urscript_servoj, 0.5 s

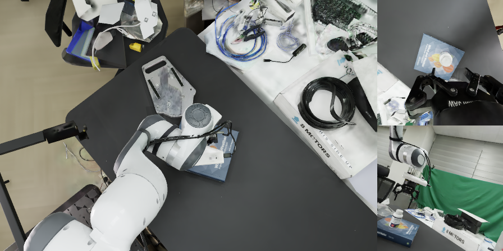R joints 5 16 10 -125 -3 141 -38, 540 150 191, 0 1 -100, -82 57 0, 89. Camera 352 -33 1354, 18 21 -96, 76 -65 0
servoj([0.0921, 0.2821, 0.1777, -2.1827, -0.0555, 2.4647, -0.6581])
rq_move(0)

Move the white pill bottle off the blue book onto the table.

servoj([0.0962, 0.4062, 0.1530, -2.1929, -0.0950, 2.5937, -0.6477])
